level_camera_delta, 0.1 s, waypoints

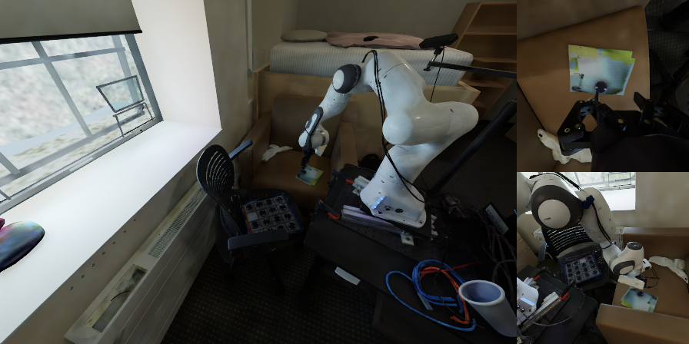R 338 817 1039, 2 100 -2, -51 0 -86, 79. Camera 618, 0 65 76, 100 0 0

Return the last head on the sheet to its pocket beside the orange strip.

R509561537502495498501
